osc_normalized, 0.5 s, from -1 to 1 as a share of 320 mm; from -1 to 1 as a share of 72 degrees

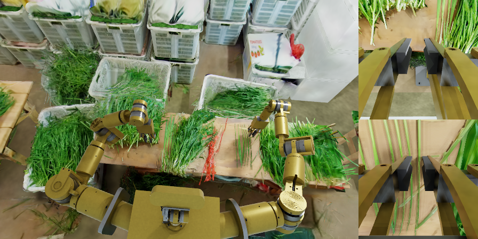R 594 -496 48, -1 0 -100, 0 -100 0, 15. L 393 197 251, 0 0 -100, 0 -100 0, 19. Camera -128 2 1420, 50 2 -86, 8 -100 3

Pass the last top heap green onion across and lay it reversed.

[-0.002, 0.003, 0.264, 0.001, 0.002, 0.006, 0.31, 0.000, 0.000, 0.000, 0.000, 0.000, 0.000, 0.58]
